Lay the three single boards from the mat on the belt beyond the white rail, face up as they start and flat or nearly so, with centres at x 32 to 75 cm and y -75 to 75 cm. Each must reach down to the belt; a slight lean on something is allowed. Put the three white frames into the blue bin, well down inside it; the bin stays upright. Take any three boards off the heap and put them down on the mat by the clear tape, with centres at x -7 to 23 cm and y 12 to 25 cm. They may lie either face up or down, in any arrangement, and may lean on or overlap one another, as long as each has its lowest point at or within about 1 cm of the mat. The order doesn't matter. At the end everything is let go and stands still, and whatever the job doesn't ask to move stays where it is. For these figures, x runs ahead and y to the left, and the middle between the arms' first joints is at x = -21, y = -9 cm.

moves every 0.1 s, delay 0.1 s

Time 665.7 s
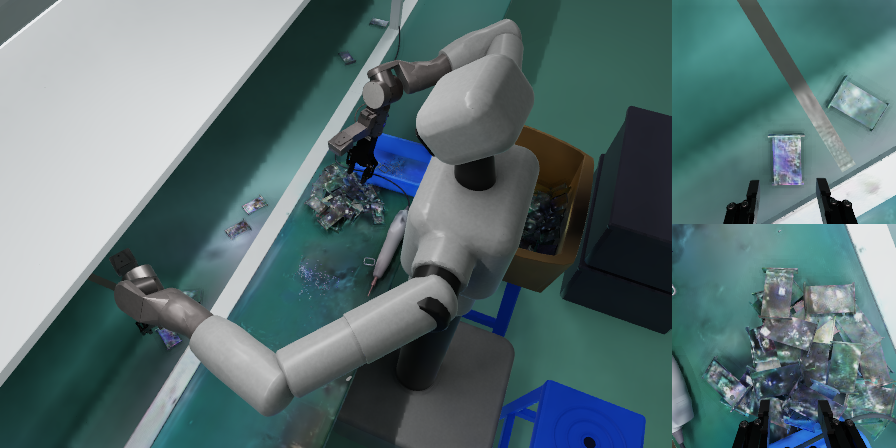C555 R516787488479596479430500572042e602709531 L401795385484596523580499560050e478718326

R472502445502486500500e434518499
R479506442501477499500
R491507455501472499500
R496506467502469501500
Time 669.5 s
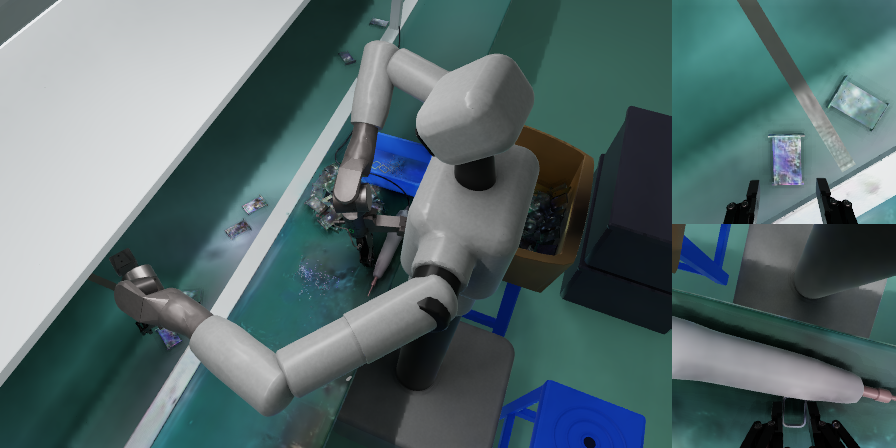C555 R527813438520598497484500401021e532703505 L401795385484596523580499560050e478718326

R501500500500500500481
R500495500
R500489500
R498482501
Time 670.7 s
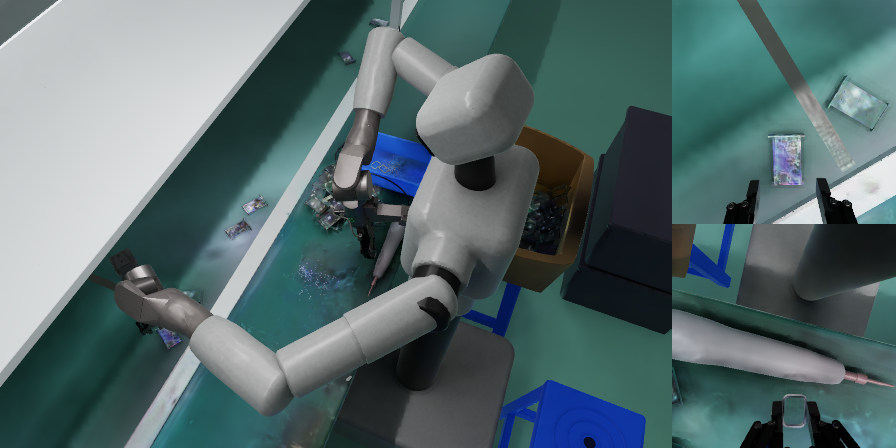C555 R527802438520598497484500401021e534695507 L401795385484596523580499560050e478718326

hold
R496498503500506500490
R492496506500512500490
R485493512499521500490 L508499507500504500500
R481491515499527500490 L516499514501508500500
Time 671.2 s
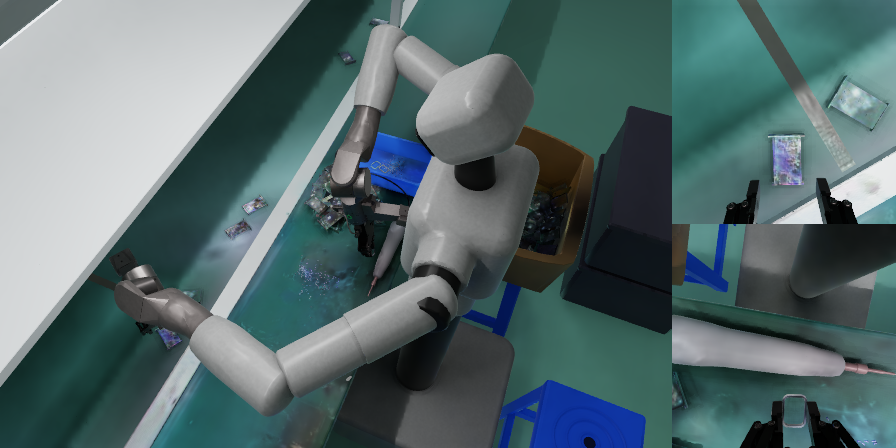C555 R526801440521598494472500404021e536695509 L402795385484596523581499559050e478717326

R477489518499531500490 L527498525503514501500
R477488518499532500490 L535498530503518501500
R475488518499532500490 L543499536504522500500e502491493
R476489518498532500490 L546498539504524500500e501490496
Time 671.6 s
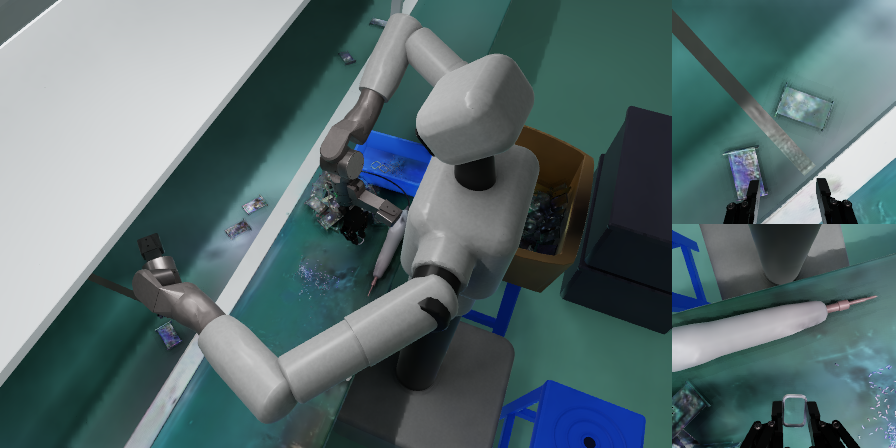C555 R518797446517597484433500425021e545694517 L413794396489595530592498540050e479717323

R476489519499533501490 L546497538503524501500
R477488520499533500490 L546497539504523501500
R479488521499532500490 L547497540504523501500
R480489523499532501490 L548497540504524501500
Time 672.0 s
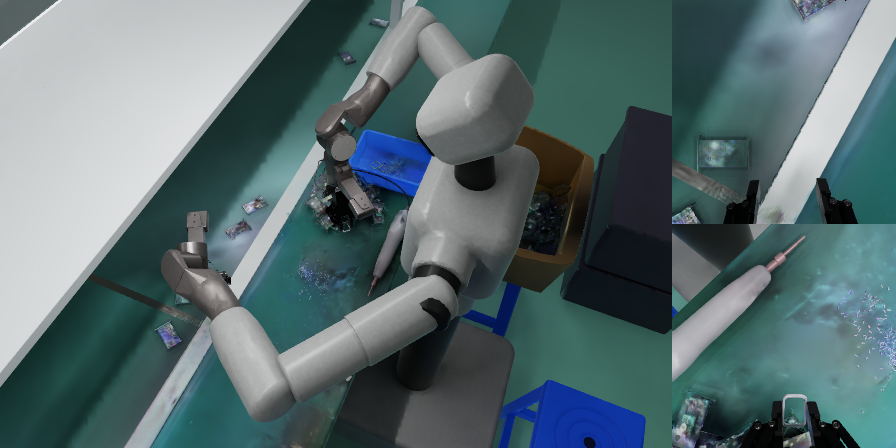C555 R509793454508597477406500465021e554694523 L431793412499593537600498508050e478714323

R485489526499532500490 L548497541504524500500
R489489529498532500490 L547497540504524500500
R497490538498532501490e545512517 L547497540504524501500
R505491545498532501490e554515517 L547497540504524501500
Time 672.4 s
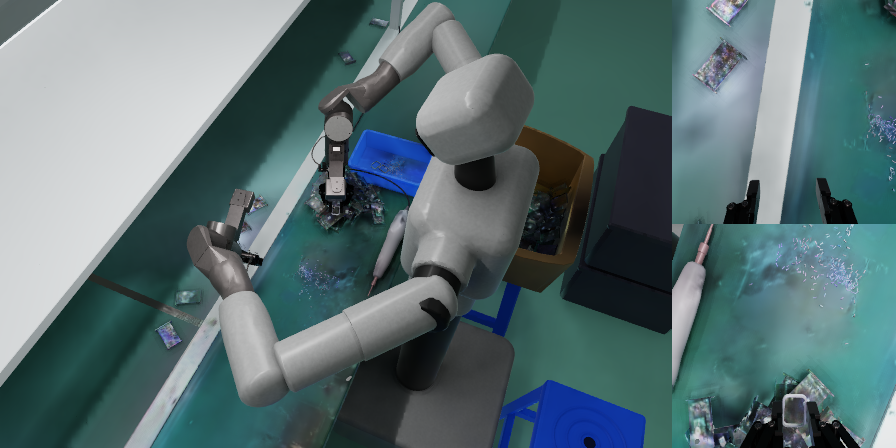C555 R503789465496597474401499511021e567696528 L450792429512590541596500473050e476714329

R519496550497527500490 L548498540504524501500e493508526
R529499554497521501490 L547498540504524501500e493509529
R535499556497519501490 L549497541505524500500
R536499555497518501490 L547497540505523500500
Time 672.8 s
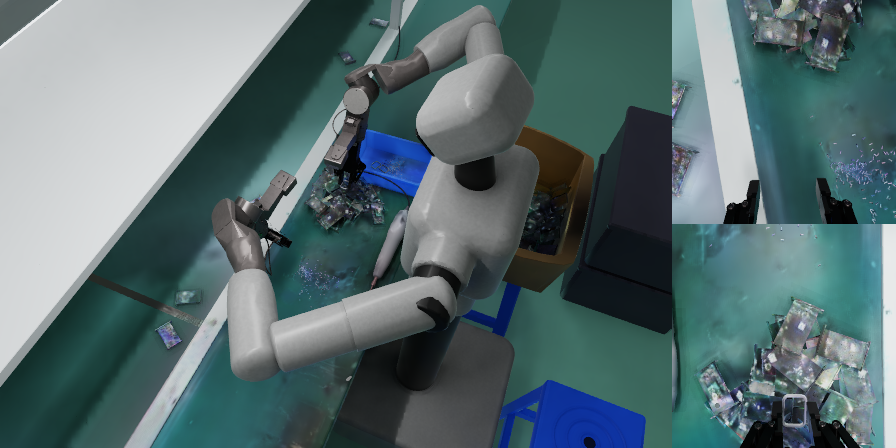C555 R512787486486596474411499546021e592702532 L470791445525588540581504442050e473716340

R535499555497517502490 L543498536504521500500
R534499555497517502490 L540499534503520501500
R531512548498516502490 L530499526502516501500
R528524542499514502490 L523499520502512500500
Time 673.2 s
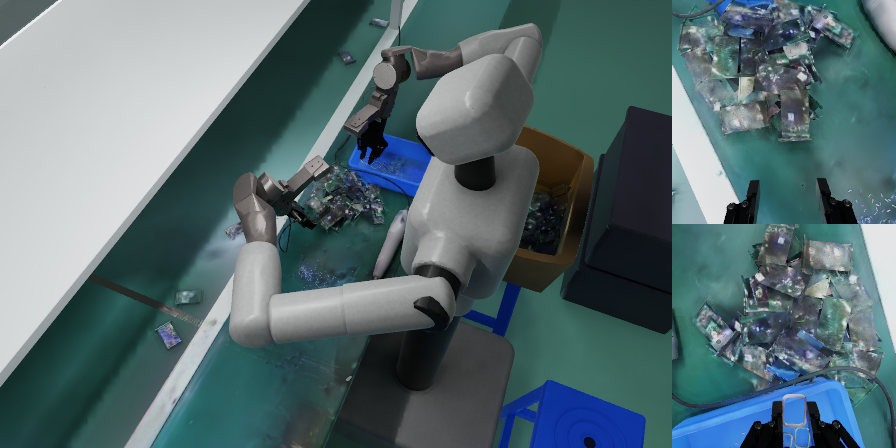C555 R526788508478594475424499564021e618708527 L487789459536586536560508421050e472717353

R523540523498508499490 L510500510501505500500
R516550508499503499490e496492503 L504500503
R511544499e488490507
R511537498499500497490
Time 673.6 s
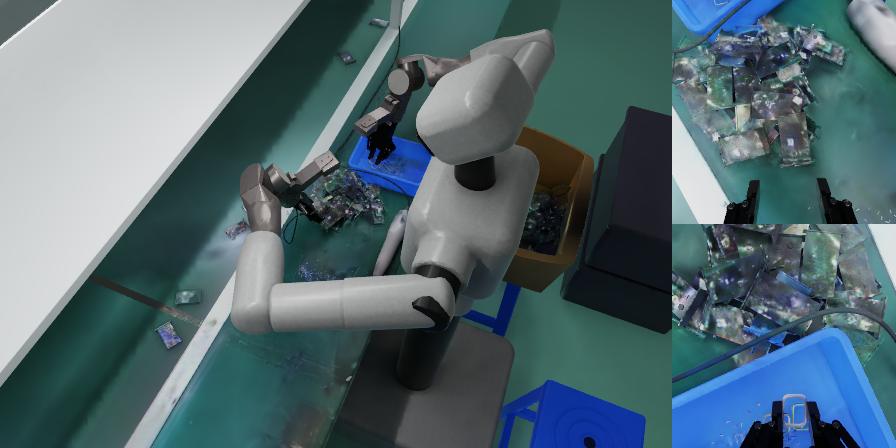C555 R532802517473594477430498572021e624709524 L491789463538586535554510417050e472717359

R506520499499500498515
R504508499500500498515
R501501500500500500512
hold
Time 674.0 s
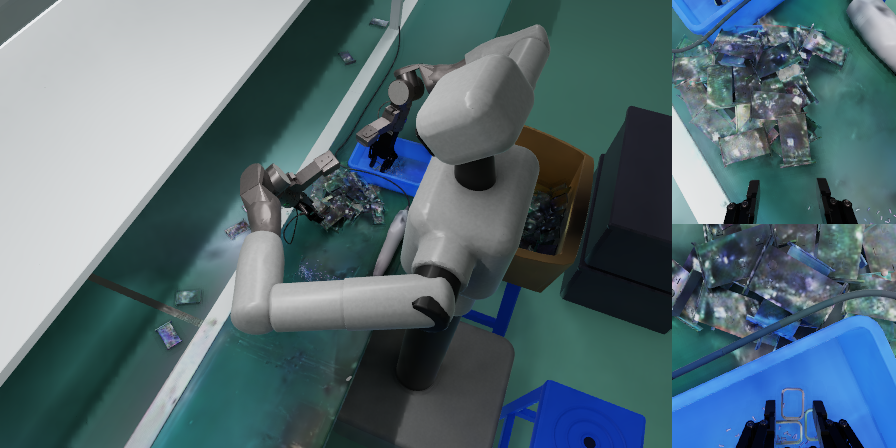C555 R534809517475594476430500572033e622708526 L491789463538586535554509417050e472717359

R501492500
R501483500
R497468502499502502505 Le499494502
R495458503498504504505 Le499493502
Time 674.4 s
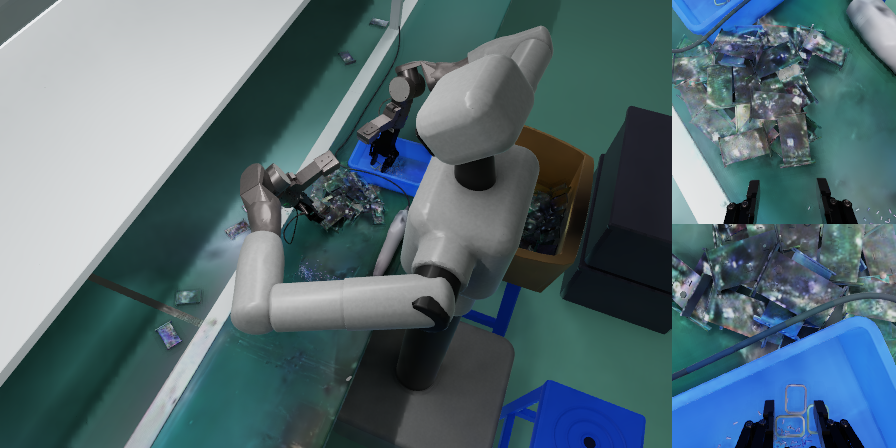C555 R535804516476594475430501572035e624709524 L491789463539585535555509417050e472717359

R489459505494510511518
R484463506490516517515
R487473508490517517521
R489480507491514515513
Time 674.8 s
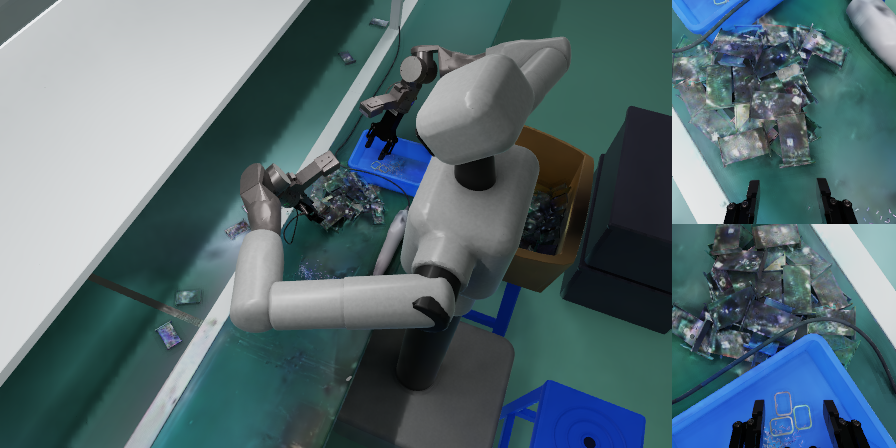C555 R530789517457585471443499582054e634710518 L491789463538586535554509417050e472716359

R493487504492511511514e513499489
R495491505494509508508e508496493
R500498503497504503505
R501500502
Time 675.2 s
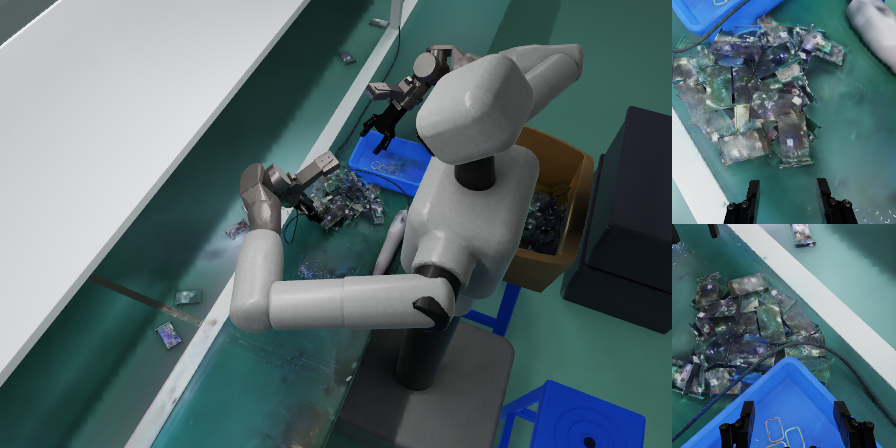C555 R526784519440574470455500589069e639711513 L491789463538586535554509417050e471715359

hold
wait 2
L504503501500498502500
L509505503501495503500
L516508503502493503500
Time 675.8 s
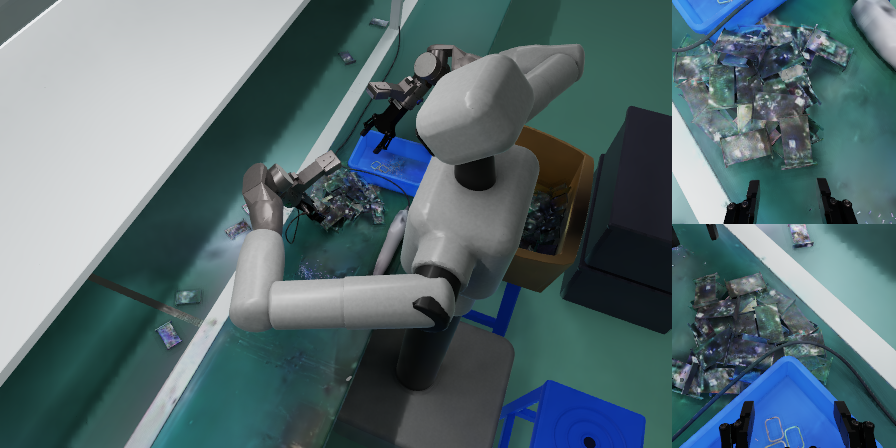C555 R527784519440574470455500589070e640711513 L492790464536586536556511418050e472716359

L520510503503491503500
L522514505502492503500
L522517506502493502500
L517521509501497501500
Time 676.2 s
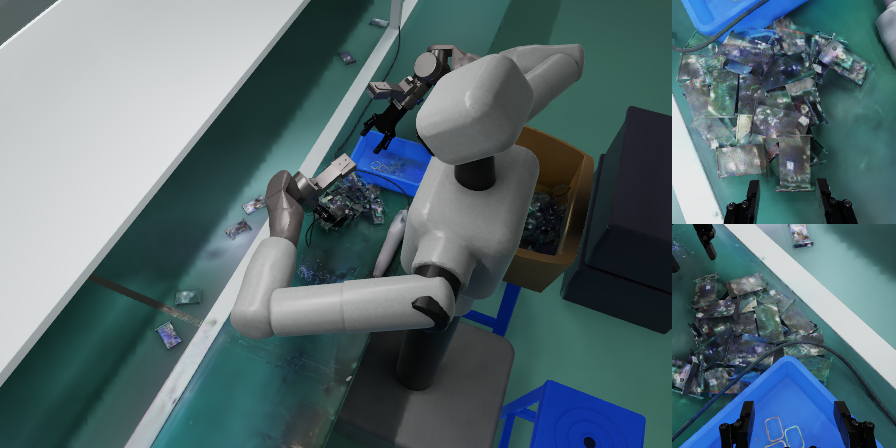C555 R527784519440574470455500589070e640711513 L498794466526586543566517427050e472720358

L513524510
L506520509
L504516506
L502509503500499500460
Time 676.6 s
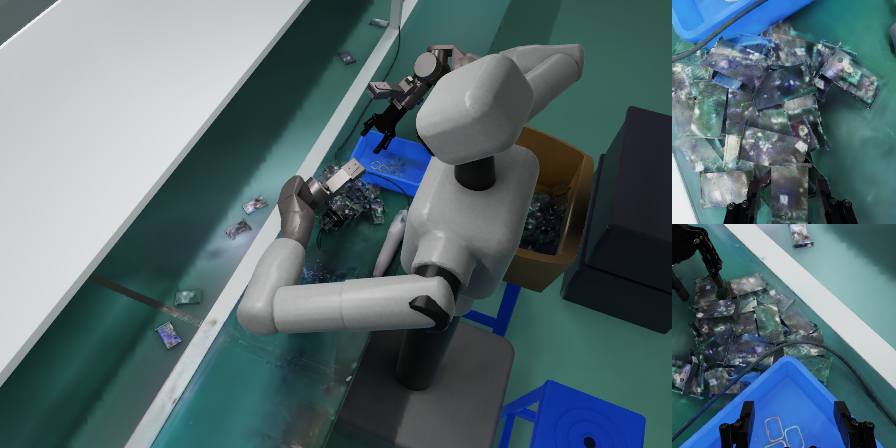C555 R527784519440574470455500589070e640711513 L503802470525586544567518428050e474726361

L501504500500499500460
L500501499500500500463
L500501499500500500468
L500501499500500500468
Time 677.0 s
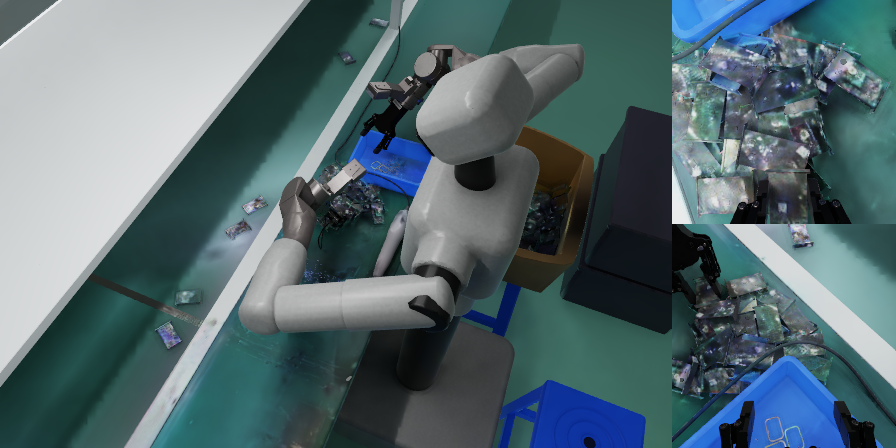C555 R527784519440574470455500589070e640711513 L503803471525586545567518428034e474726362

L499501499499500500468
L499492500
L499483500
L500476502
L500476501
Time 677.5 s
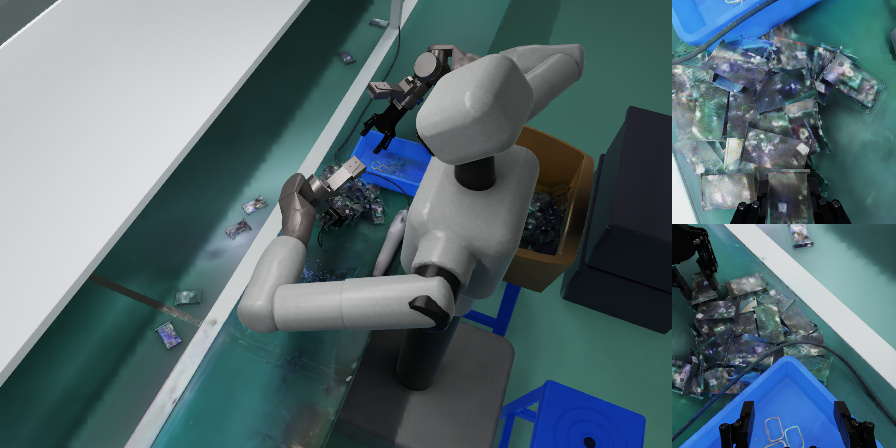C555 R527784519440574470455500589070e640711513 L503800470525587544567517428033e474725362

L500485501
L499494501
hold
hold
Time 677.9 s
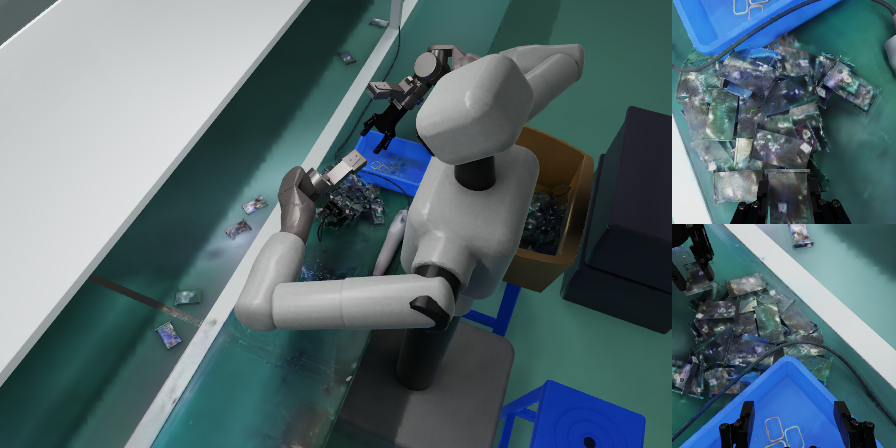C555 R527784519440574470455500589070e640711513 L503795471525586544567518428033e473723361

L498500489
L497501478498499500490
L494502463496498500490
L494502454496498501490
L491504445495497501490
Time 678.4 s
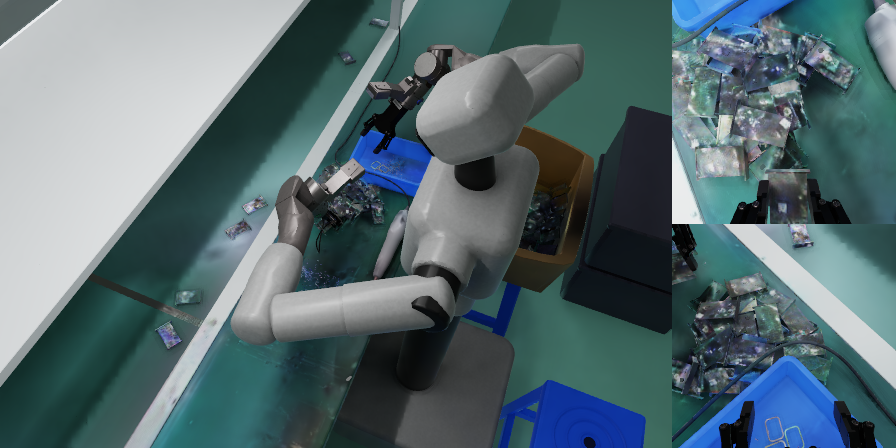C555 R527784519440574470455500589070e640711513 L501796460524588541568515428033e473721352

L492504441495497501490
L491504439495496501490
L492504439494497500490
L491504439494497500490
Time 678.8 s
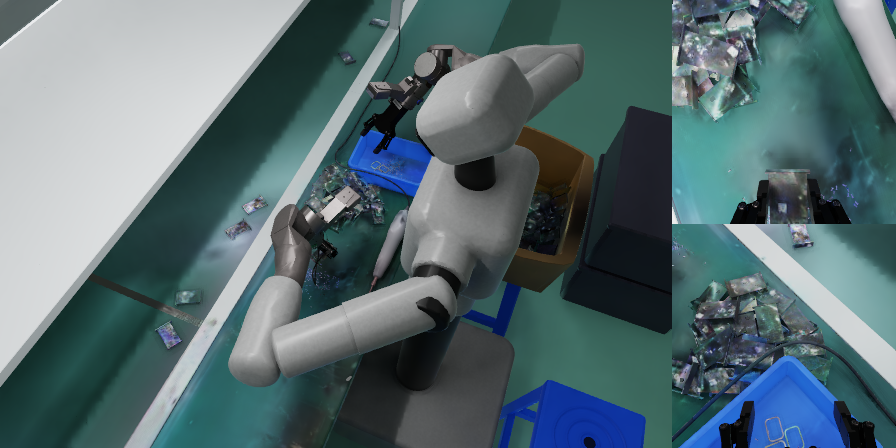C555 R527784519440574470455500589070e640711513 L498798436521591536571511431033e475717333

L490503440495497501490e523492449
L491503439495497501490e528493450
L493504440495496500490
L492504440494496500490
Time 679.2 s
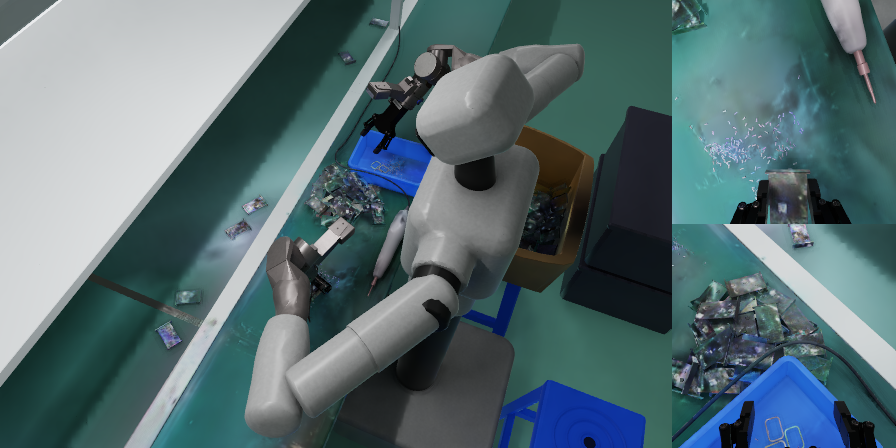C555 R527784519440574470455500589070e640711513 L494799411519594529574506433033e485713313

L491504440494496500490
L491504441495496500490
L492505441495496500490
L494516459496497500490
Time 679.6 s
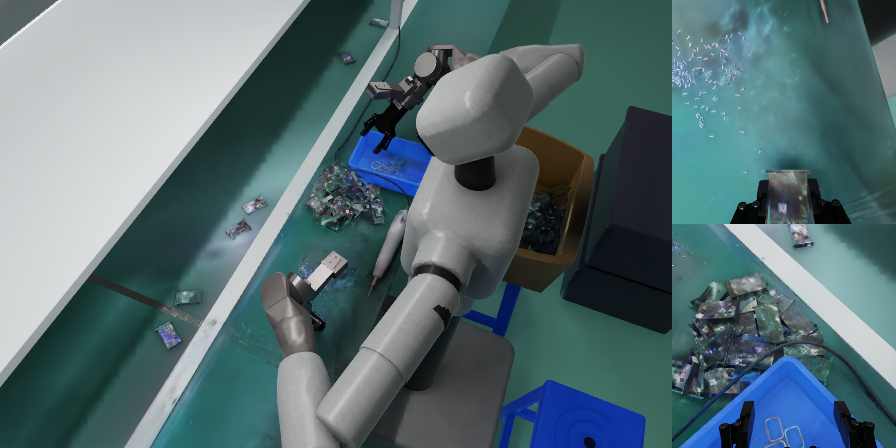C555 R527784519440574470455500589070e640711513 L490801386517596522577501436033e498709297

L497526476
L500525489
L501521495
L501511499500500500518
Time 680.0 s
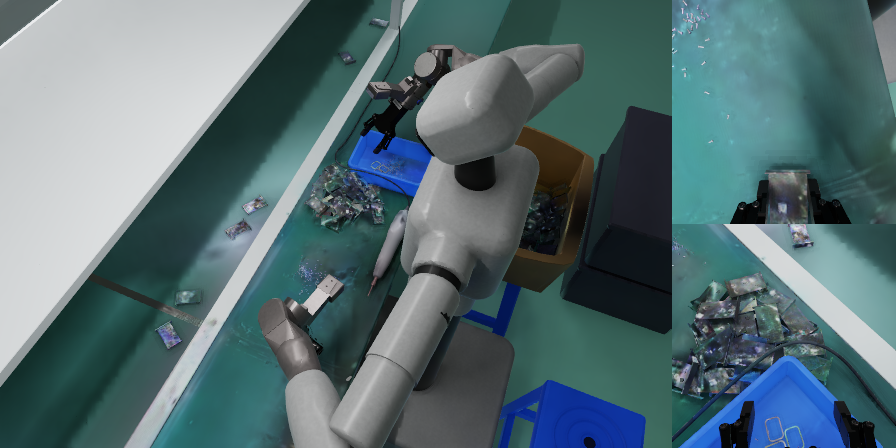C555 R527784519440574470455500589070e640711513 L488809377517596521578500438033e504709293

L501504499499500500518
L501501500500500500515
hold
hold
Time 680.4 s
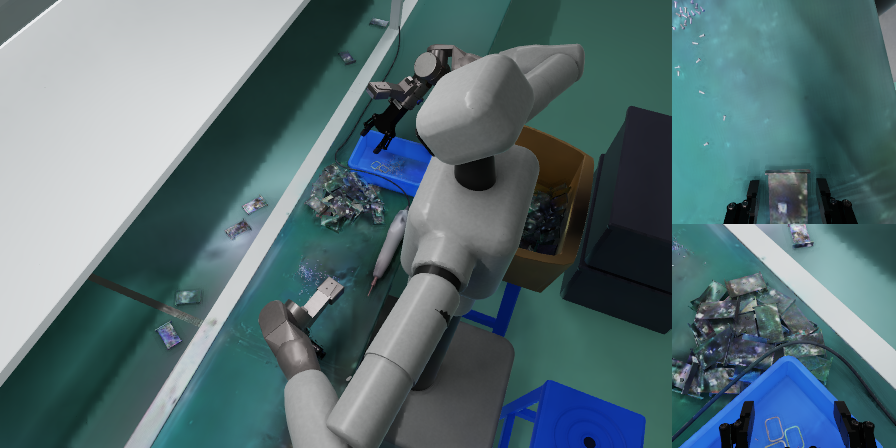C555 R527784519440574470455500589070e640711513 L489811377516597520579500438050e503709294

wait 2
L500488500
L500476500
L501470518502494500500
L504470535505488498500
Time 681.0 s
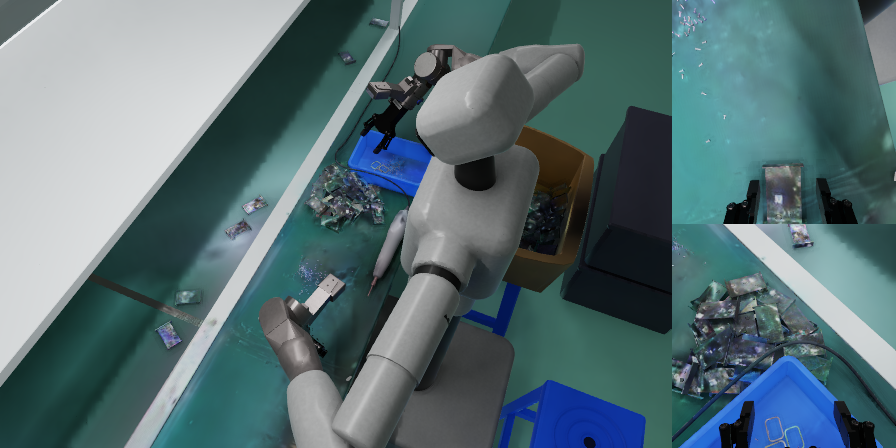C555 R527784519440574470455500589070e640711513 L490806377517596521580499440050e504709293

L509480551508484497500
L511491560509481496500
L516496562508481495500
L516497562508481495500
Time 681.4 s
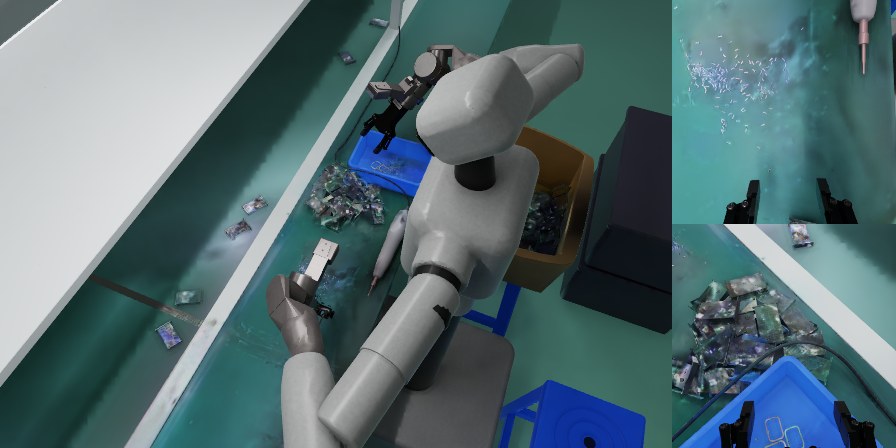C555 R527784519440574470455500589070e640711513 L493799399515592536593499464050e497711299

L517497563508481495500
L517497563509480494500e481546535
L517496563509480494500e488553538
L518497563509480494500
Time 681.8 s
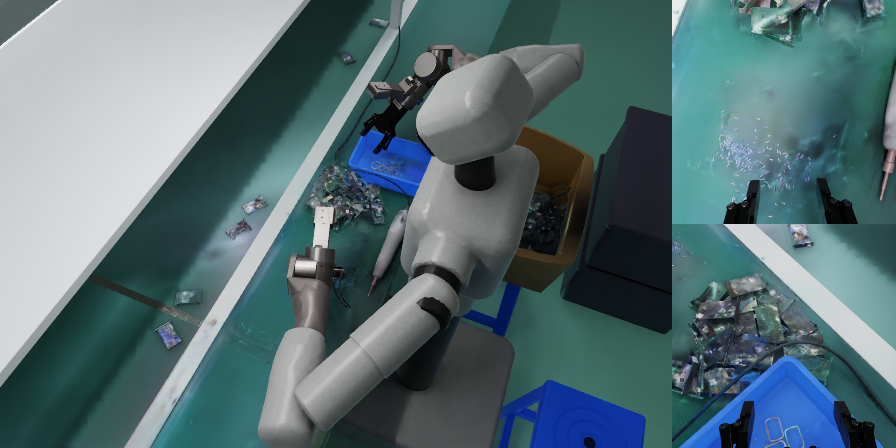C555 R527784519440574470455500589070e640711513 L498797425507586550600495494050e487725313

L518497564509480494500
L519496564510480493500
L518496561509481494500
L517497557508482494500
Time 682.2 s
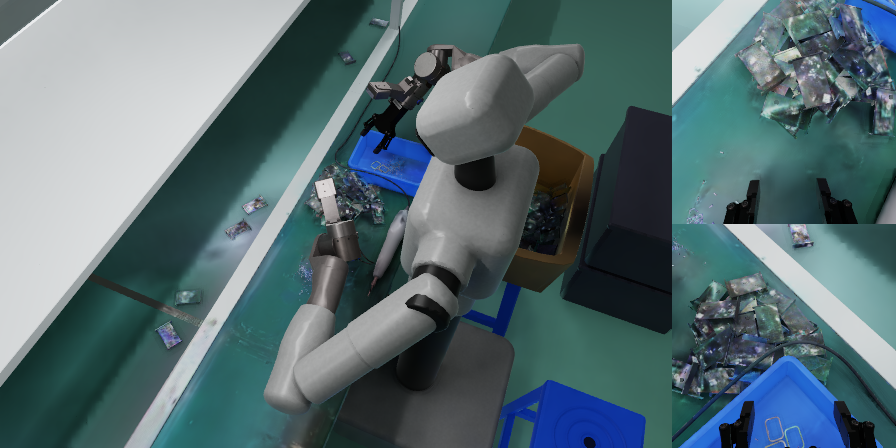C555 R527784519440574470455500589070e640711513 L504796450495579562596487524050e486745333

L514498545506486495500
L511499533505490496500e519526531
L506500517503495498500e513515515
L504501505
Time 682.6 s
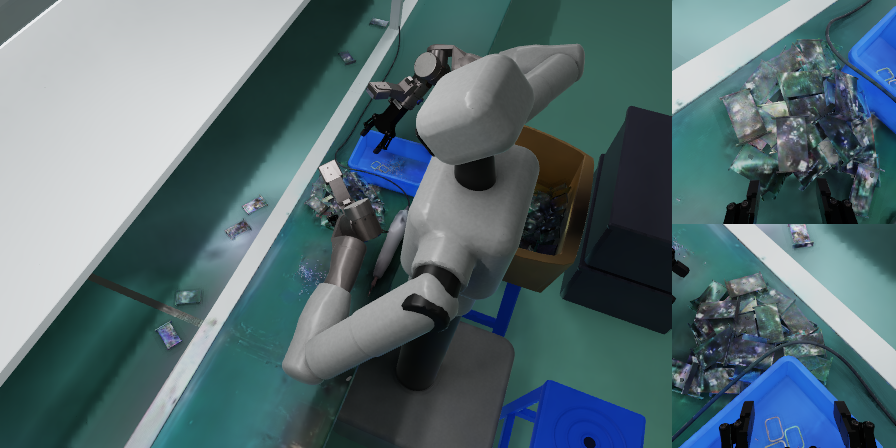C555 R527784519440574470455500589070e640711513 L508795467488573567590480539050e492757349

hold
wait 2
L499506506498499500500
L499512512497498500500
L500515515497498500500
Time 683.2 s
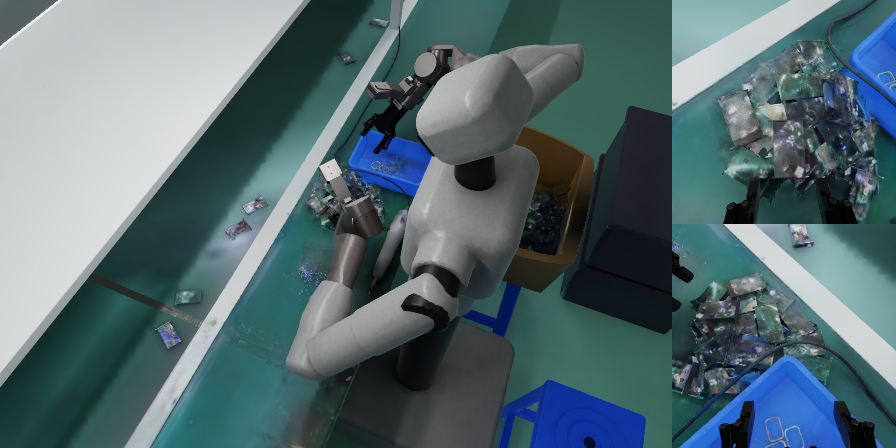C555 R527784519440574470455500589070e640711513 L508796469487574566589479541050e493758352

L499517515497497500500
L499514513
L499511509
L500506505500500500460
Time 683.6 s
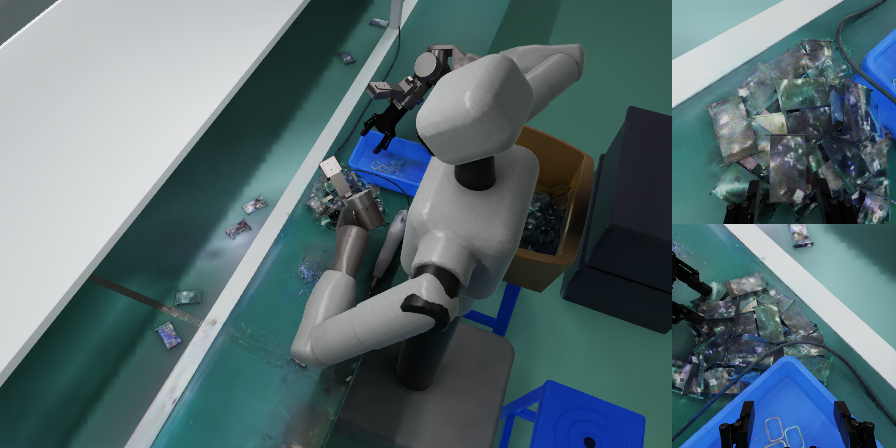C555 R527784519440574470455500589070e640711513 L508802474485576563587481545050e495760358

L500503501500500500460
L501501500500501500463
L500501500500501500468
L500501500500500500468
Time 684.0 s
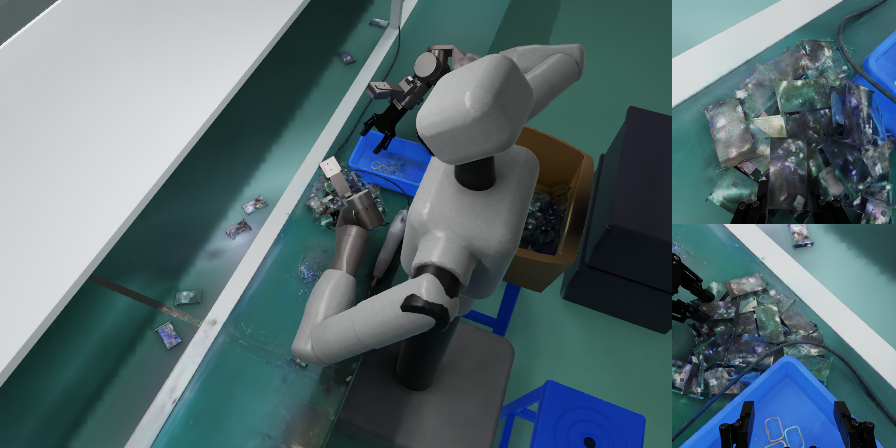C555 R527784519440574470455500589070e640711513 L508803475485576563587481544033e495760359

L500501499500500500468
L500492499
L500483500
L499476502
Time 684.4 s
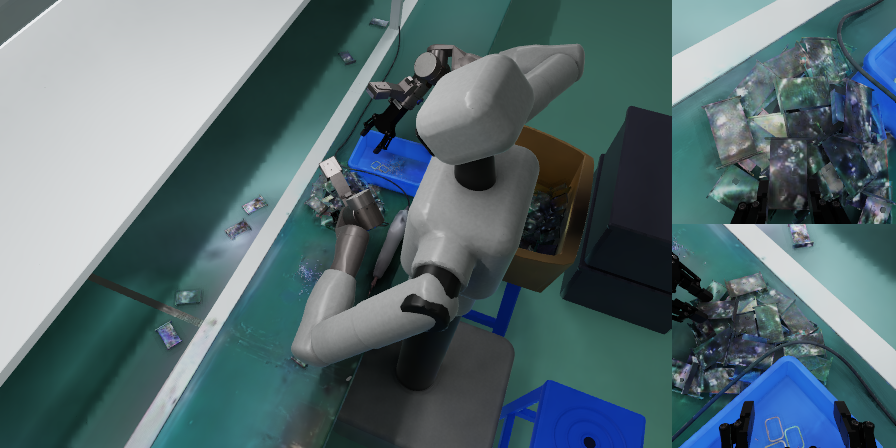C555 R527784519440574470455500589070e640711513 L508802474485577562587481545033e495760359

L500474503
L500484502
L500492502
L500498501
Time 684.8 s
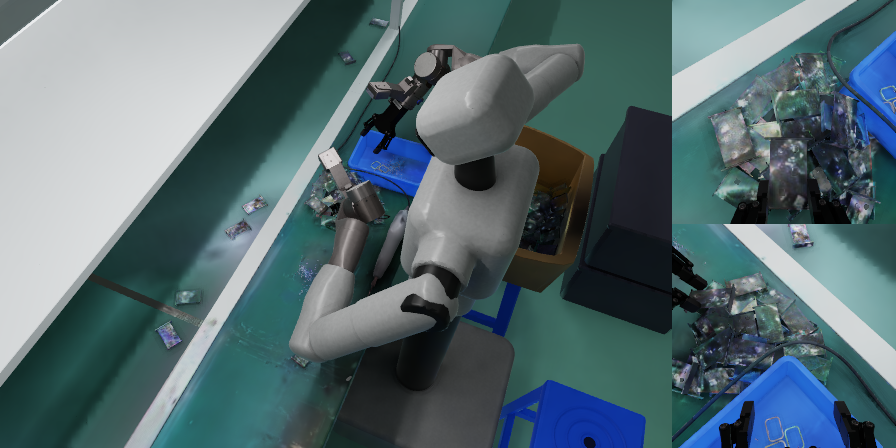C555 R527784519440574470455500589070e640711513 L508795475485576563587481544033e494759360

L500498501
L500498501
L500498501
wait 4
L496500490499501500490
L491501480499502501490
L484503467498503502490
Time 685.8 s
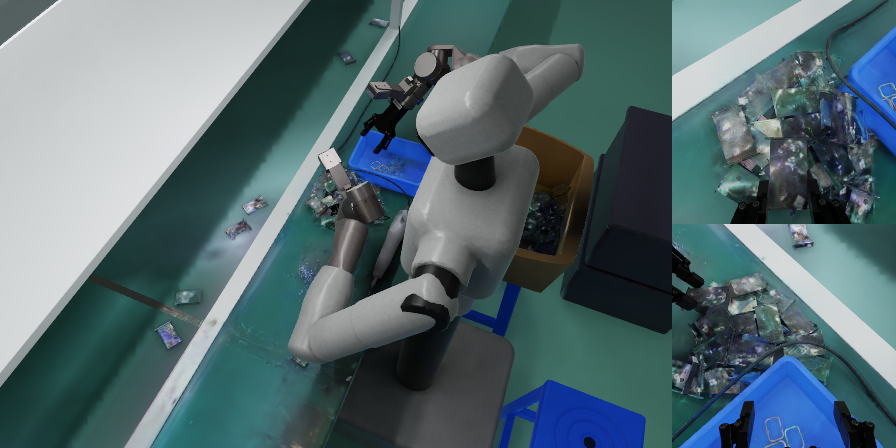C555 R527784519440574470455500589070e640711513 L507794473486577563588481543033e493758357

L481503458497504502490
L476503450497505502490
L474503446497505502490
L472504443496505503490
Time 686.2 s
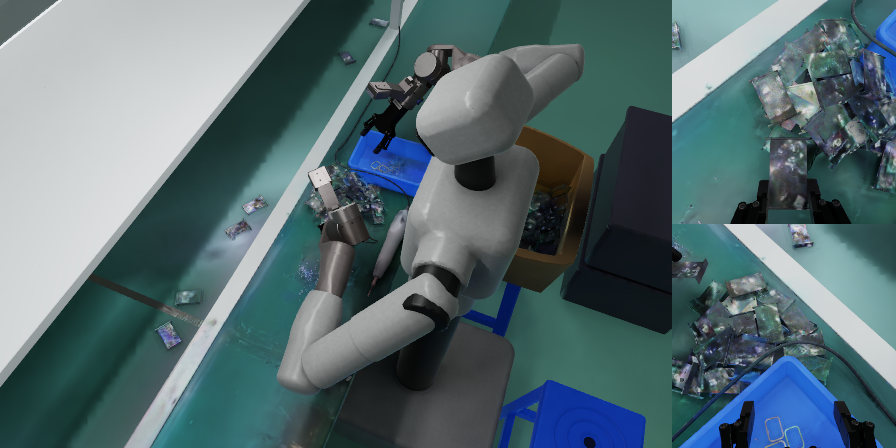C555 R527784519440574470455500589070e640711513 L500796455489579561591484537033e490752339

L474504444496505503490
L473504443496505503490e512468442
L473504443496505503490e517465445
L474505442496504502490
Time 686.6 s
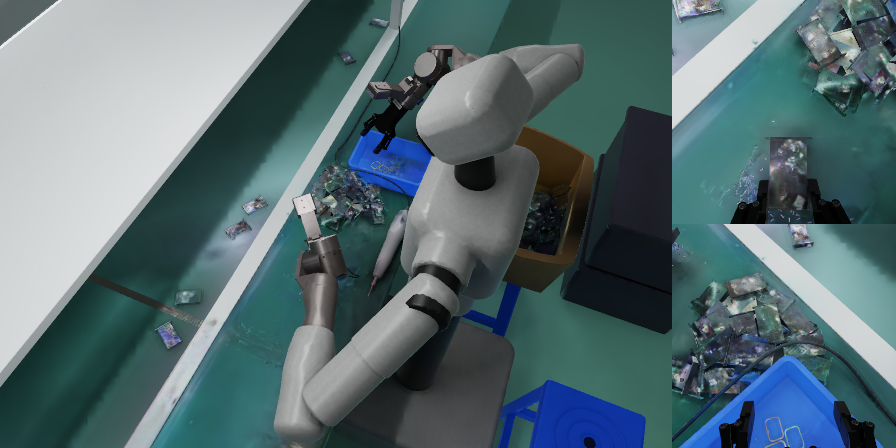C555 R527784519440574470455500589070e640711513 L490797433491581558595489529033e492739316

L475505442496504502490
L473504442496504503490
L474505442496505503490
L474505441496505503490
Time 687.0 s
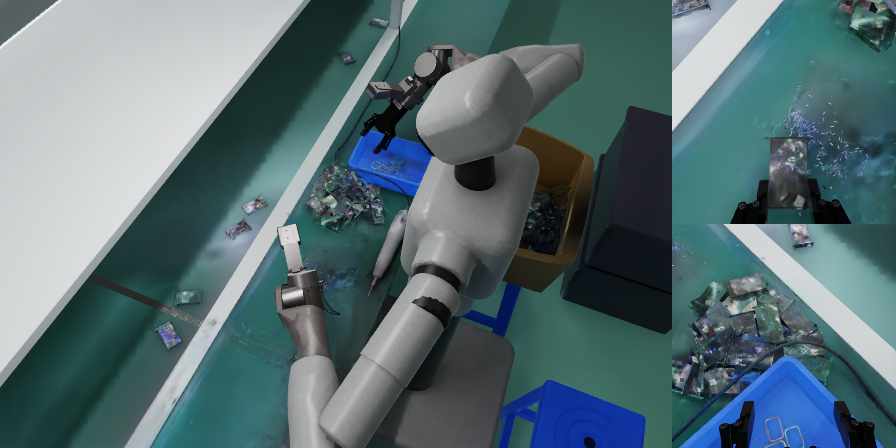C555 R527784519440574470455500589070e640711513 L480798411493583555598494521033e500722298

L473506441495504502490
L474507442495504502490
L474507444496504502490
L482518460497502501490
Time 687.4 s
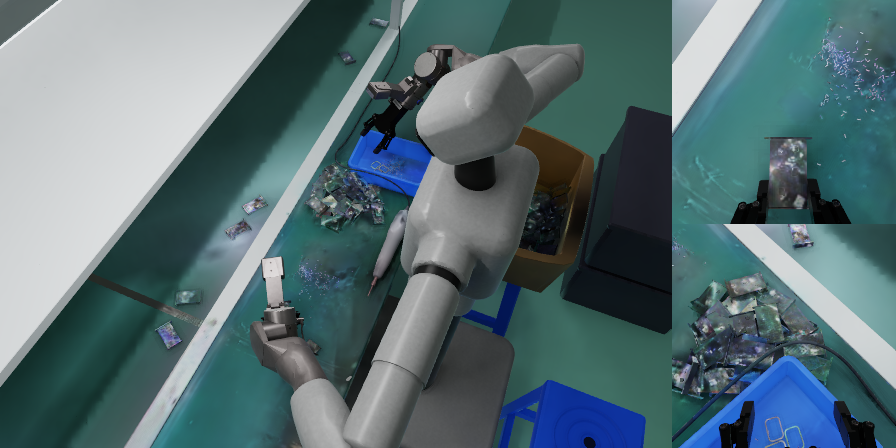C555 R527784519440574470455500589070e640711513 L470800388495586552599498513033e510710290

L488527475
L499527489
L502522495
L502512499499501500518
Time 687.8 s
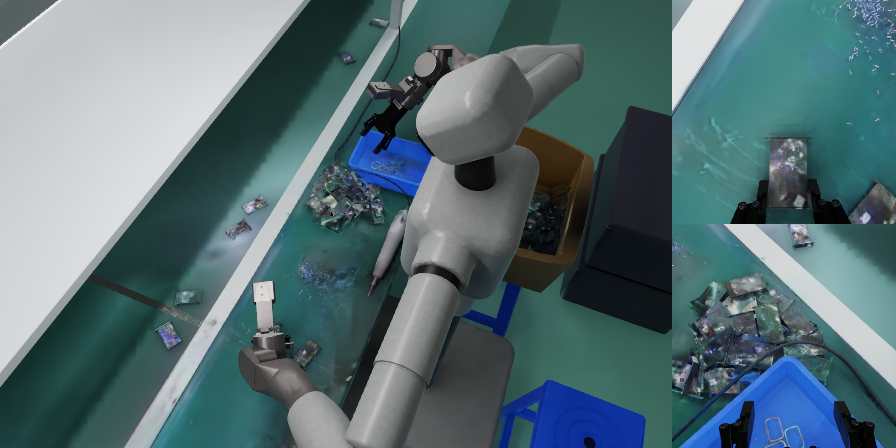C555 R527784519440574470455500589070e640711513 L466808380494586550599499512033e511709289

L502505498499501500518
L501501498500500500515
L501501499
L501502498
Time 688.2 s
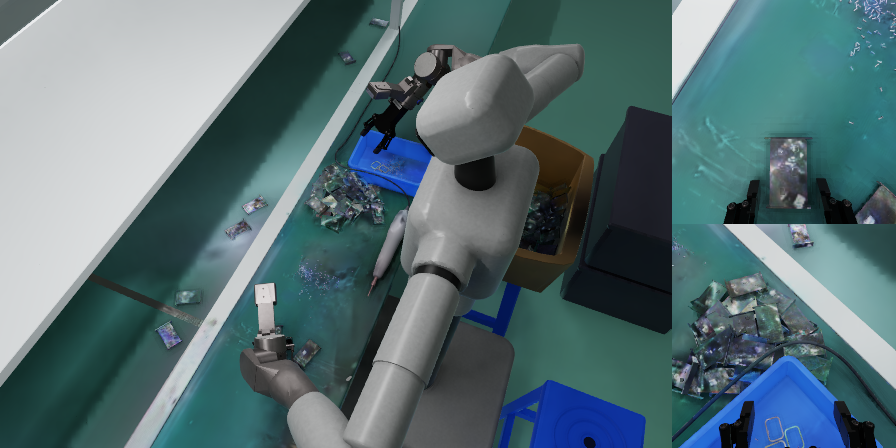C555 R527784519440574470455500589070e640711513 L466810380494587550599500511050e510710290

L501502499
hold
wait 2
L500489500
L500478500
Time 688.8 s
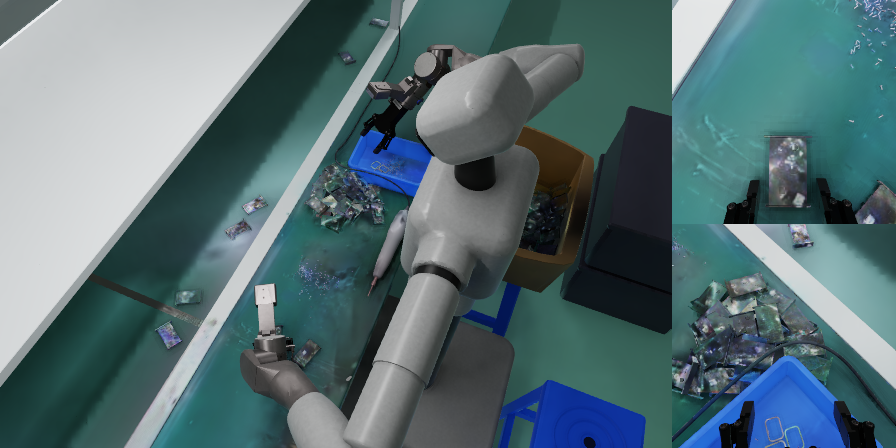C555 R527784519440574470455500589070e640711513 L467810379495587550599499511050e511710290

L502470515500497501500
L506469529500494501500
L514478548501492501500
L517489558501490501500
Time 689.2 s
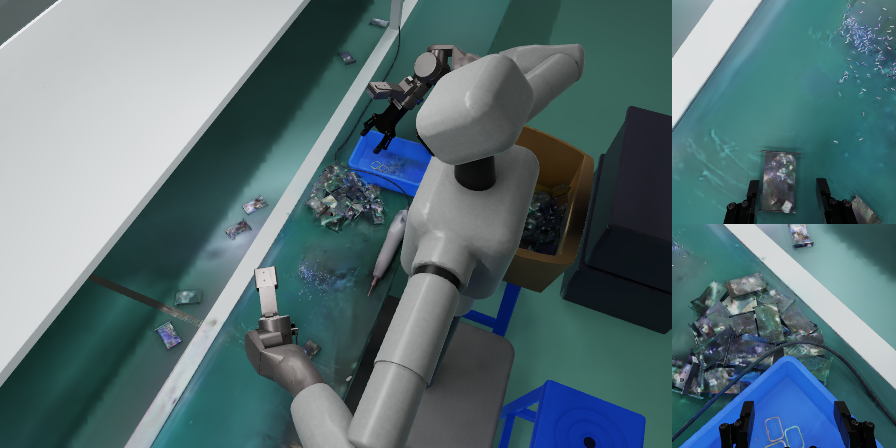C555 R527784519440574470455500589070e640711513 L468801386491587548598499520050e510710290

L522494564501491499500
L521494564501491499500
L521494564501491500500
L522495564501491500500
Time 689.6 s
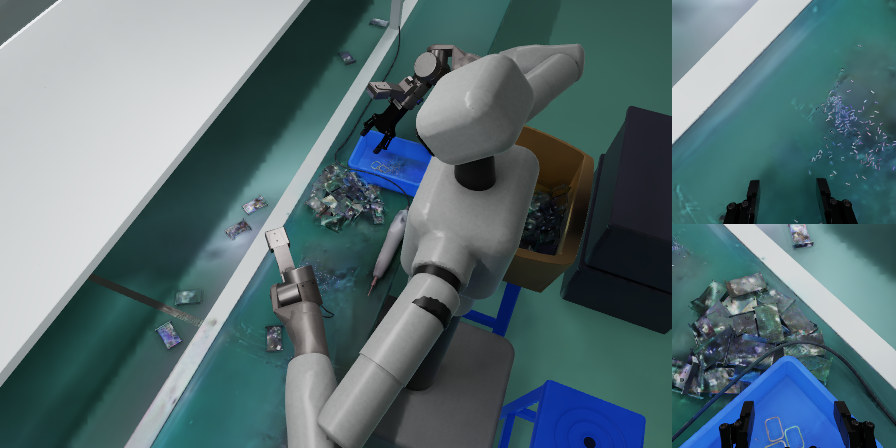C555 R527784519440574470455500589070e640711513 L475798410483588545593499537050e497727304

L522495564501490500500e478554568
L521495564501490499500
L522496564501490499500
L521496563501489500500
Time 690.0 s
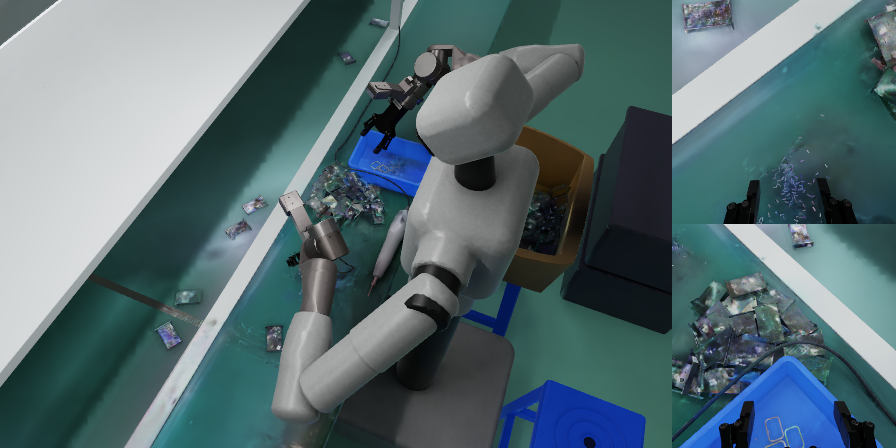C555 R527784519440574470455500589070e640711513 L483797435476588542586499552050e487744331

L521496562500490499500e463462585
L515494560499490501500e466441589
L507492556499490505500
L510494553499491504500
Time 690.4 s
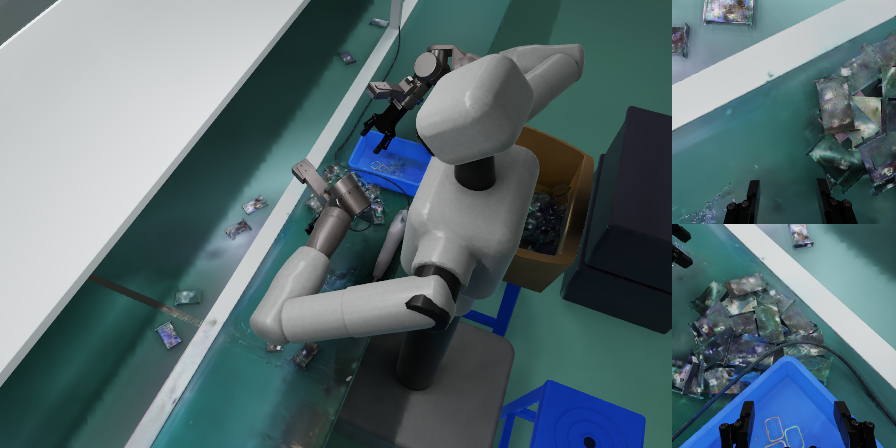C555 R527784519440574470455500589070e640711513 L492796459472588537575497566050e478736364

L509496541499493502500
L506496532500495502500
L502498516
L500499505
